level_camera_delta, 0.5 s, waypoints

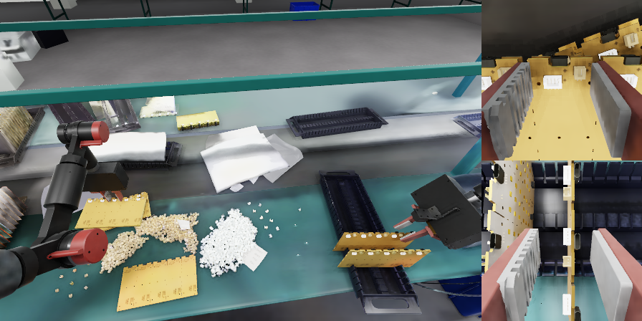R 418 551 290, -50 87 0, 0 0 100, 28. L -438 643 471, -2 100 7, 100 2 6, 32. Base. Head 0 45. Camera 685, 0 70 71, 100 0 0

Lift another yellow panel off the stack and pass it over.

R501492500501501500500 L500503500500500500468 B500500501 E500499
